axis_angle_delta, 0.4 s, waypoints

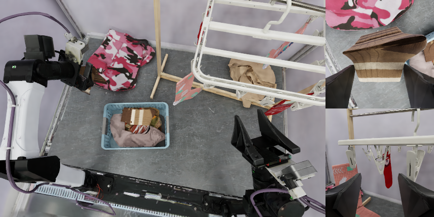R 286 -203 427, 77 36 53, 42 -91 1, 57. L 398 356 235, 51 -18 -84, -31 -95 1, 73. Camera 149 0 858, 28 5 -96, 17 -99 0

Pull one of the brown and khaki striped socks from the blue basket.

right rotation: -0.24 0.97 -0.01 0.1; gripper: 5.8
left position: 0.8 -0.4 1.1; rotation: -0.16 -0.72 -0.68 5.7; gripper: 6.1
